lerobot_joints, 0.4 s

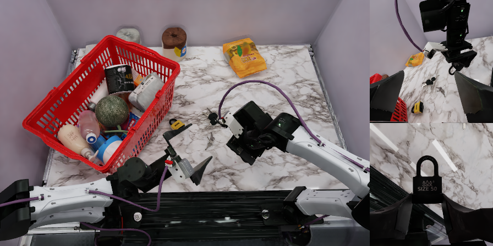R joints 42 69 57 -57 4 -11, 182 -160 126, 29 18 -94, 77 -62 12, 57. L joints -72 48 18 42 -12 30, 151 12 259, 48 -85 20, -73 -52 -45, 104. Camera -162 56 938, 49 -1 -87, -2 -100 0
{"right_j1.pos": 42.1, "right_j2.pos": 68.9, "right_j3.pos": 56.8, "right_j4.pos": -57.2, "right_j5.pos": 4.4, "right_j6.pos": -10.6, "right_grip.pos": 55, "left_j1.pos": -72.5, "left_j2.pos": 47.7, "left_j3.pos": 17.9, "left_j4.pos": 42.2, "left_j5.pos": -11.6, "left_j6.pos": 30.4, "left_grip.pos": 100}

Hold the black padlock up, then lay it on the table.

{"right_j1.pos": 41.2, "right_j2.pos": 60.3, "right_j3.pos": 60.6, "right_j4.pos": -58.1, "right_j5.pos": -11.2, "right_j6.pos": -44.1, "right_grip.pos": 16, "left_j1.pos": -74.1, "left_j2.pos": 50.6, "left_j3.pos": 13.1, "left_j4.pos": 49.5, "left_j5.pos": -7.9, "left_j6.pos": 32.6, "left_grip.pos": 100}
